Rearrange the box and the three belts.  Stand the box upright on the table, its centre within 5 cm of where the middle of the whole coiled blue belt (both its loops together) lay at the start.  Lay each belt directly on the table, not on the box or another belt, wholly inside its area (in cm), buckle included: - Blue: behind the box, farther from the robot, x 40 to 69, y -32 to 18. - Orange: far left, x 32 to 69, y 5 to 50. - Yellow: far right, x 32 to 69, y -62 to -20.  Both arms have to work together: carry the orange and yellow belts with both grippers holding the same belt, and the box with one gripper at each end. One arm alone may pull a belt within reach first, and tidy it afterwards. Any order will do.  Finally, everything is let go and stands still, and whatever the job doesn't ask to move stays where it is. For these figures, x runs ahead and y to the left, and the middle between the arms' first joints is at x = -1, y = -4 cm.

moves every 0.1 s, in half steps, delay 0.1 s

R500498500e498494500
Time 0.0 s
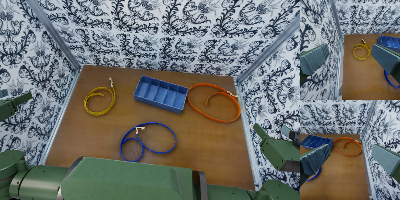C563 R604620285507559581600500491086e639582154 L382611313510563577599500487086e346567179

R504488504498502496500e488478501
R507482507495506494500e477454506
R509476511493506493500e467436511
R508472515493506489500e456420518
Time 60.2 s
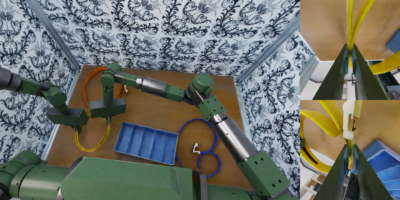C563 R450677310480595475593526526008e546618317 L413677298504596471600494495006e378535296

R570440541503508494493 L570442541503494494495
R573440543503508494493 L572442539505494493495e477500490
R573442543503510494493 L572442539503494494495e474504499
R572442541503510494494 L570442539503494494495
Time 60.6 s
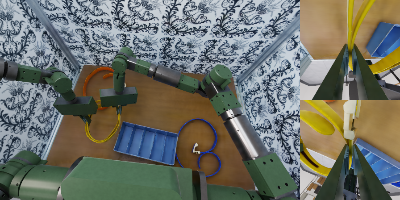C563 R465664319483596478595521521007e558609321 L428665306510596474599490499006e376533293

R572442541503508494494 L572442539503494494495
R570440541503508494494e551446503 L572442539503494494495e493508513
R570440541503508494494e550444499 L572442539503494494495e490512519
R543466526504506496494 L540468522
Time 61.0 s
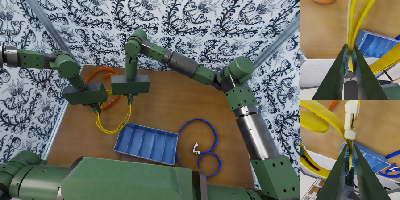C563 R480651327487597481597517517007e567601322 L443653315516596477599485505007e376534294

R513490509 L511492505
hold
hold
hold
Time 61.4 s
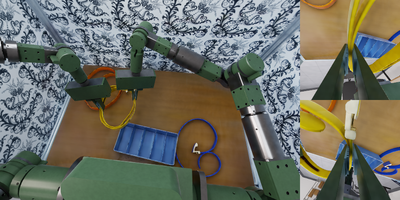C563 R483650328487598483598515515006e570598322 L445651316516596478599484505007e376535295

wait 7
R511504505 L509504505
R521510508 L519508510502498500495
R523510510 L523510510
R523510512 L523510510e497520530
R525510512500500498495 L525510512502498498495e491524535
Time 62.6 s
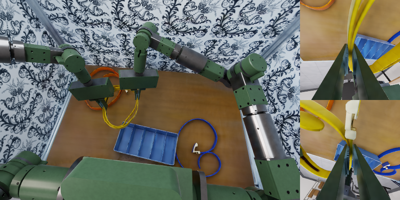C563 R487651330487598483598515515006e574599322 L449653317516596478599485506007e379536298

R525510512 L523510512
R525510512 L523510510
R521508508 L521508508
R521508508502500498495 L519508508502500500495
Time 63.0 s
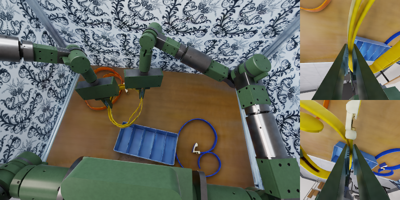C563 R491653332488598483598515515006e578600323 L454655319518596479598483506007e380539303

R523510512 L521508510e508514519
R525510512 L523510512502498500495e508516523
R525510512 L525510512
R525510512 L523510510
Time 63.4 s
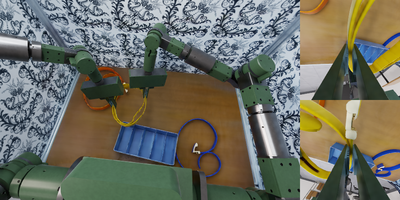C563 R496655334489598484598514516006e582601323 L459657322518596480598483507007e383541306

R525510512 L523510512502498500495
R525510512502500498495 L525510512
R521508508 L521508508
R521508508 L519508508502498498495
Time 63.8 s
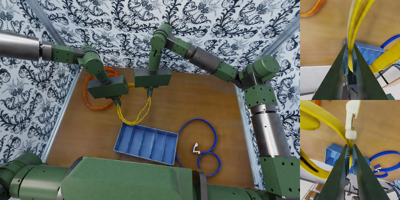C563 R501657336490598485598513516006e586602323 L463659324518597482598483507007e388542309

R523510512 L521508510e511510513
R525510512 L523510512
R525510512502502498495 L525510512
R525510512 L525510510502498500495
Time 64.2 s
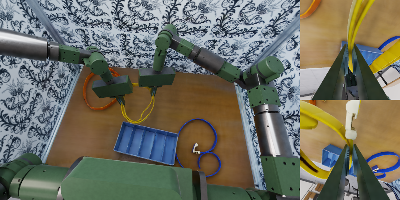C563 R506659339490598485598512516006e590603323 L468661326519597483598482508007e391543311

R525510512 L523510510
R525510512 L523510512
R521510510 L519508510
R521508508 L519508508502498500495
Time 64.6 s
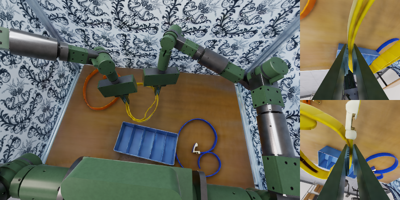C563 R511661341490598485598512516006e594604323 L472663328519597484598482508007e396545313

R525510510500500498495 L523508510
R527510511 L525510510
R525510512 L523510512502500498495
R525512512502500498495 L523510512
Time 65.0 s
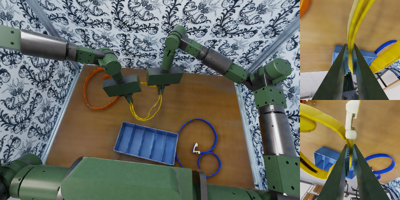C563 R516663343491599485598511516006e598605323 L477665330520597485598481509007e401546315

R525512512 L523510512502498500495
R525510512 L525510510
R521508508 L519508508
R521508508 L519508508502498498495
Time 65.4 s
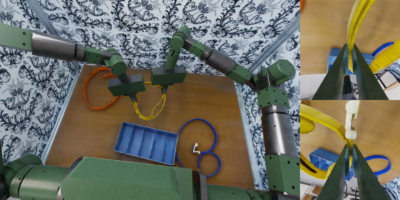C563 R520665345492599486598510517006e601605322 L482666333520597486598481509007e405548316

R525510512502502498495 L523510510
R527510511e518494496 L523510510
R525510512 L523510510
R525512512 L523510512502498500495e530504499
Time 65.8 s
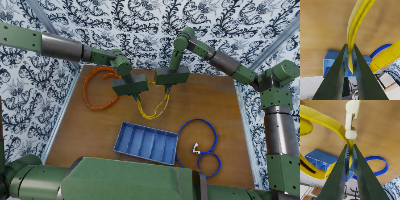C563 R525667347493599487598510516006e605606322 L486669335521597487597480510007e409550317

R525512512 L523510512e530502497
R525510510500500498495 L525508510
R521508508 L521508508502500500495
R521510510 L519508508
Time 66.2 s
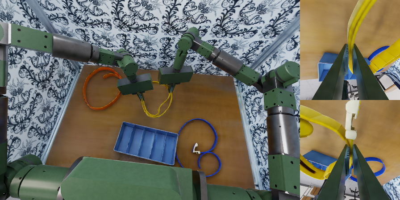C563 R530669349493599487598509517006e608606321 L491671337522597489597480510007e414552318

R525510512 L521510510502498500495
R527512511502502498495 L523510512
R525512510 L523510512
R525512510 L523510510502498498495
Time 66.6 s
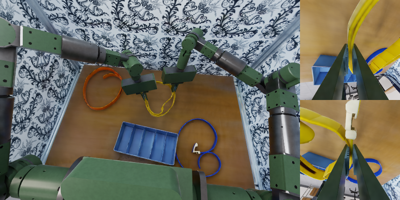C563 R535671351494599488598508516006e611607320 L496673339522597489597479511007e418554319

R525510512 L525510510
R525510512500500498495 L523510512
R523510510 L519510508
R523510508 L519510508502498500495
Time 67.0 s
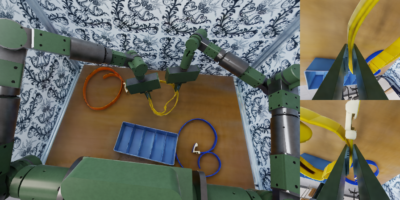C563 R540673353495599488598507517006e614608319 L500675341523597491597478512006e422556320

R523510510502502498495 L523510510e526506497
R525512512 L523510512
R525512512 L523510512502498500495
R525512512 L523512510
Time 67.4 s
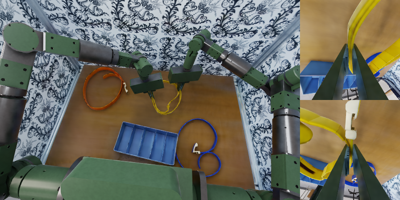C563 R545676356495599488598507517006e617609318 L505677344523597492597478512006e427559320

R525512510 L523512510
R525512510502500498495 L523512510502498498495
R521510510 L519508508
R521512510 L519508508
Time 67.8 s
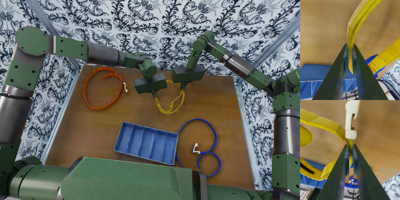C563 R549678358496599489598506517006e619610318 L510679346524597493597477513006e431562321

R523512510 L521512510
R525514510500502498495 L523514510502498500495
R525514512 L523514510
R525514510 L523512510
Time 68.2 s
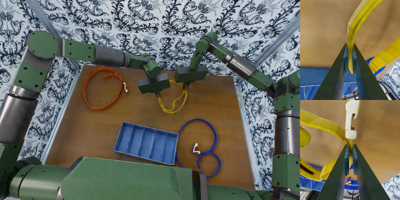C563 R554680360497599489598505517006e622611317 L514682348524597495596477514006e435565321

R525514510502500498495 L523512510502500500495
R525514510 L523514510
R521512508 L519512508502498498495
R519514508 L517514506
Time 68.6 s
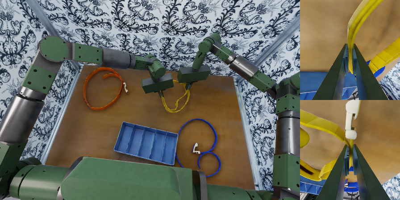C563 R559683362497599490598504517006e624612316 L519684350525597496596476514006e439569322

R521518508500502498495 L517516508
R523520510 L517518508
R521520510 L519520508502498500495
R521520508502502498495 L519520508e524516496
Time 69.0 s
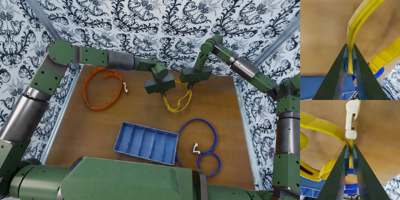C563 R563687364498599490599504517006e625614315 L522688352525597497596476515006e442572322

R521520508 L519520508
R521520508 L519518508502498500495
R517516506 L515514505
R513518505 L508518503
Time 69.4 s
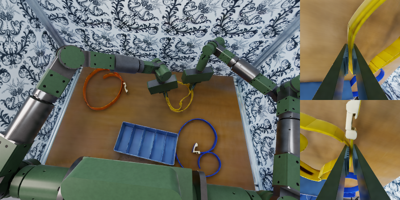C563 R566691365499600490599503516006e627616315 L526692353525597498596476515006e446576322

R508526503500500498495 L506524503502500498495
R508530503 L506528503
R506528501502500498495 L506528501502498500495
R506528501 L506526501
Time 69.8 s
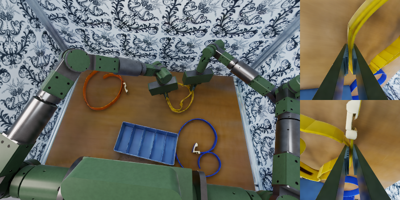C563 R568696366500600491599502517007e627618314 L527697354526597500596475515006e450578321

R508528503 L506526501
R508528503 L506524503502498498495
R506522501500502498495e498500502 L506520501
R504512502e496496502 L504510500500498500530
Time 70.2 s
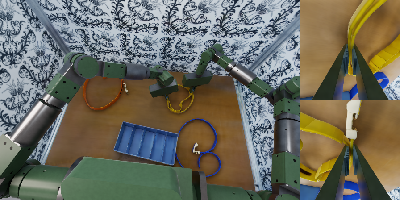C563 R570702366501600490599501516007e627620314 L528702355527596501595474515007e455580318

R502504502 L502502498500500500530
L500500500500500500517
hold
hold
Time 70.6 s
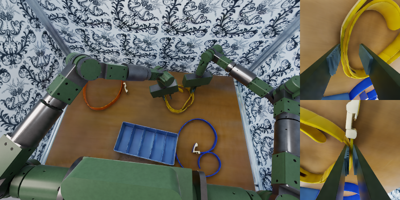C563 R570702366501600491599501516007e627620314 L528702355527596501595473515036e456579317

hold
R500472500 L488456499
R500446500 L476412500
R502464498 L484436504
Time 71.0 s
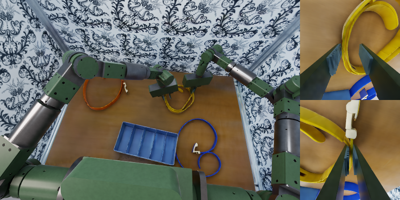C563 R570698365502599490599500516006e627619314 L526693355527596501595473515036e454576316

R500488500 L496482504e486490505
Le493504509
hold
hold
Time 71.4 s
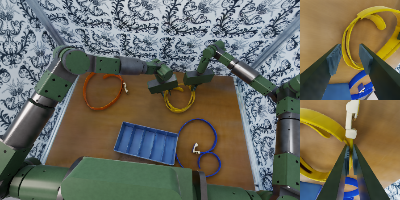C563 R570696366501600491599500516006e627616314 L526691355527596502595473515036e451572316

hold
R502502500e500496500
R512508497500498498495e504488498
R525514491498498496495e508476495
R539518490496498496495e511464493
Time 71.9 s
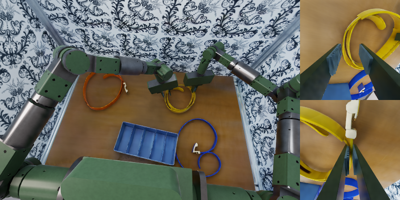C563 R572698364502599489599499516006e628614314 L526691355527596502595473515036e451572316

R555520490e515456488
R571520491498502496495e519450484
R584518492497504494495e516444482
R594514495499506494495e516442480
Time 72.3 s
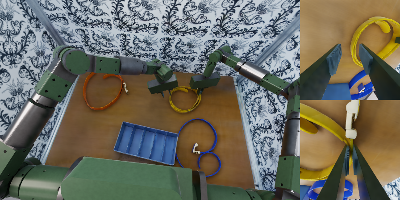C563 R585702363504599487599498516006e632604311 L526691355527596502595473516036e451572316

R606510497501510492495e518442478
R610504499503512492495e516442476
R500500500500500500495
R500500500500500500495
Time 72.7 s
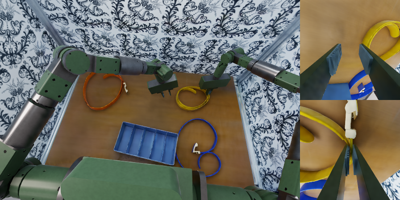C563 R598702363507599488599494510005e633595308 L526691355527596502595473516036e451572316

R502504498
R528504499
hold
Re512516497
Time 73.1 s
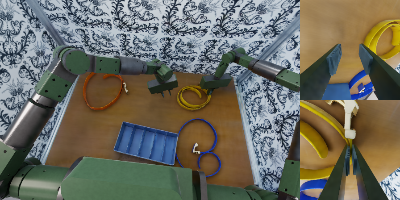C563 R598702362505599488599496511005e633594308 L526691355527596502595473516036e451572316

Re512516497
R502504498
hold
hold
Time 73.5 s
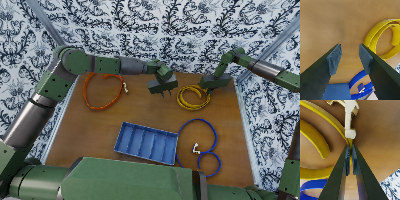C563 R597702363504599488599497512005e634595308 L526691355527596502595473516036e451571316

hold
R542474498500502498496 L480470502
R582448494500506496496 L460442504
R568468495502504496496 L469456507
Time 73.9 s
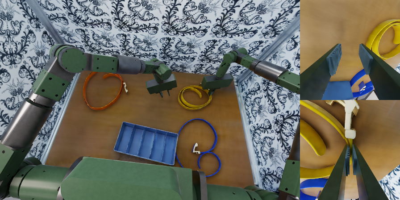C563 R606699361506599487599495510005e636594306 L521686355526596501595474515036e448569316

R534498501 L484484504e464492520
R524510500500502500496 L488494501e464504526
R526512497 L486494503
R526512497 L488494501
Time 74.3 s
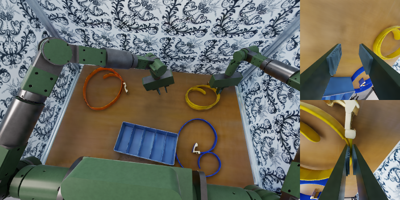C563 R612698362507599488599494508005e640593302 L518683356527596501595473516036e441565318

R524512498 L490494501
R526512497500502498496 L488494501e474502517
R526512499 L488494501e472502517
R514506499 L492496501
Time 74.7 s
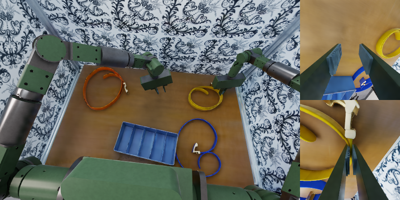C563 R617701361508599488599493508005e642594301 L516681356527596502595473516036e438565320

R504502500500500500526 L498498500500500500495
R500500500500500500526 L500500500500500500495
R500500500500500500515
hold
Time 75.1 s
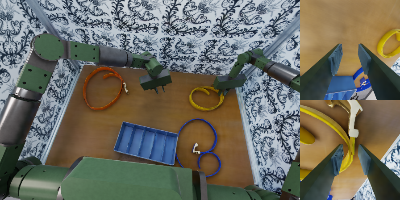C563 R618701361508599488599493507030e643594301 L516681356527596501595473516032e437565320

hold
hold
R494454505500500500520 L476464502500500500519
R491408511500500500520 L454430505500500500519
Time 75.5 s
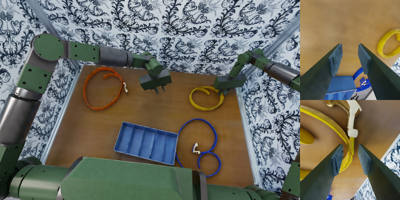C563 R618699360508599486599493507045e642592301 L514679355526596501595474515045e434562320

R492388517502500500506 L447414509500500500506
R491390515 L444416508
R489390515 L444416508
R489390515 L444414508
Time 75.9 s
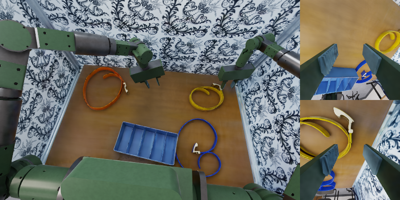C563 R617676364508599487599492507051e640584299 L502662357526596501595474515051e423553317

R493436509 L468450505
R498482502 L492486503e482496502
Le491504507
hold
